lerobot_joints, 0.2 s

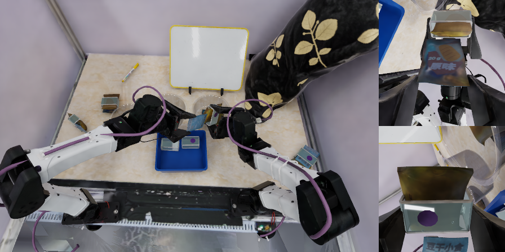R joints 21 63 21 17 2 111, 319 -154 149, 85 30 -43, -50 20 -84, 74. L joints -49 83 58 -8 6 -100, 251 -60 207, 46 -69 -56, 51 -31 80, 63. Camera -123 -47 864, 49 -2 -87, -5 -100 0
{"right_j1.pos": 20.7, "right_j2.pos": 63.3, "right_j3.pos": 21.1, "right_j4.pos": 17.2, "right_j5.pos": 1.6, "right_j6.pos": 110.8, "right_grip.pos": 85, "left_j1.pos": -48.7, "left_j2.pos": 83.3, "left_j3.pos": 57.6, "left_j4.pos": -8.2, "left_j5.pos": 5.7, "left_j6.pos": -100.1, "left_grip.pos": 72}

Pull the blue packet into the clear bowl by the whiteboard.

{"right_j1.pos": 19.5, "right_j2.pos": 63.1, "right_j3.pos": 17.2, "right_j4.pos": 26.2, "right_j5.pos": 0.2, "right_j6.pos": 96.8, "right_grip.pos": 39, "left_j1.pos": -47.0, "left_j2.pos": 85.7, "left_j3.pos": 69.3, "left_j4.pos": -21.7, "left_j5.pos": 0.8, "left_j6.pos": -89.6, "left_grip.pos": 70}
